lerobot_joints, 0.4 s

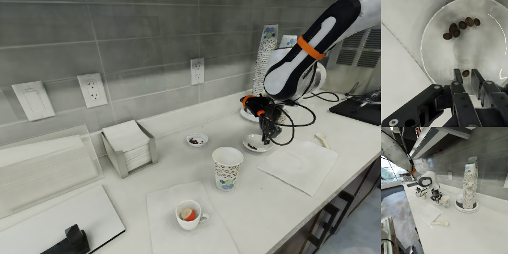R joints 9 16 -18 -133 8 149 110, 516 -89 30, 0 0 -100, 82 -57 0, 19. Camera 231 544 447, 67 -56 -48, -66 -75 -3
{"j1.pos": 8.6, "j2.pos": 16.3, "j3.pos": -17.9, "j4.pos": -132.9, "j5.pos": 8.0, "j6.pos": 149.2, "j7.pos": 109.8, "grip.pos": 21}

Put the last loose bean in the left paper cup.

{"j1.pos": 8.5, "j2.pos": 18.5, "j3.pos": -17.4, "j4.pos": -132.0, "j5.pos": 8.8, "j6.pos": 150.2, "j7.pos": 109.4, "grip.pos": 20}
